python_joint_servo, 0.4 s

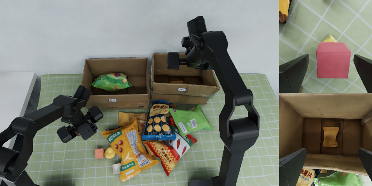R joints 7 120 119 -68 1 10, 479 -240 246, 36 2 -93, -3 -100 -4, 76. L joints -19 107 62 -45 0 125, 296 201 58, -1 0 -100, -60 80 0, 63. Camera 3 -29 878, 50 -2 -87, -4 -100 0
right.servo_j([0.131, 2.095, 2.068, -1.179, 0.023, 0.170])
right.gripper.move(0.076)
left.servo_j([-0.324, 1.875, 1.076, -0.779, 0.008, 2.178])
left.gripper.move(0.063)

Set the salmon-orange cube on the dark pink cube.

left.servo_j([-0.323, 1.851, 1.098, -0.825, 0.008, 2.178])
left.gripper.move(0.062)
